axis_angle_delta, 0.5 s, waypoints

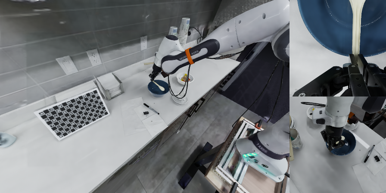R 735 134 94, 28 6 -96, -17 99 1, 9. Camera 274 599 601, 51 -43 -74, -63 -78 1

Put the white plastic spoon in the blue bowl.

position: -1.7 0.3 -1.4; rotation: -0.66 -0.61 0.44 1.1; gripper: 0.0
